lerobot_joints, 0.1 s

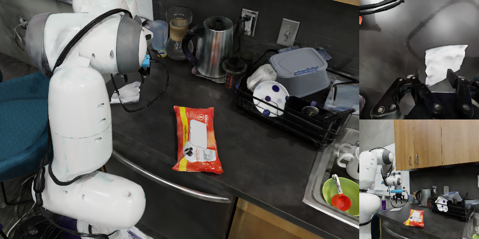R joints 16 15 14 -116 -5 131 3, 519 289 222, 0 0 -100, -49 87 0, 62. Camera -189 -351 1014, 58 35 -74, 52 -85 0
{"j1.pos": 15.7, "j2.pos": 15.3, "j3.pos": 13.9, "j4.pos": -116.0, "j5.pos": -5.4, "j6.pos": 131.3, "j7.pos": 3.3, "grip.pos": 70}

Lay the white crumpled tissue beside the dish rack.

{"j1.pos": 15.8, "j2.pos": 16.5, "j3.pos": 13.7, "j4.pos": -117.3, "j5.pos": -6.1, "j6.pos": 133.8, "j7.pos": 3.8, "grip.pos": 69}
